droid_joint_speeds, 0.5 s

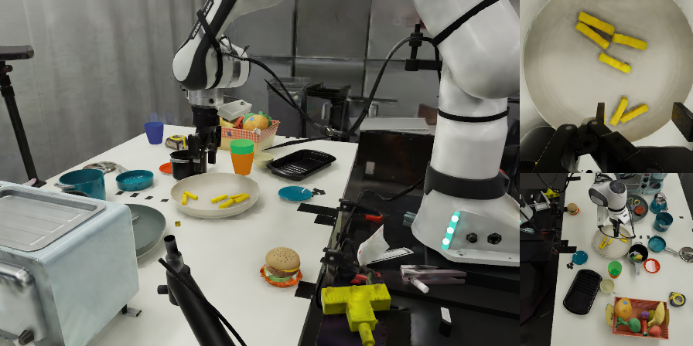R joints 2 33 -17 -113 23 145 -30, 594 -137 112, 2 7 -100, 0 100 7, 73. Camera 118 756 503, 31 -87 -38, -94 -34 0

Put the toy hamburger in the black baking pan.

[0.17, -0.15, -0.04, -0.29, -0.04, 0.05, 0.27, 0.12]
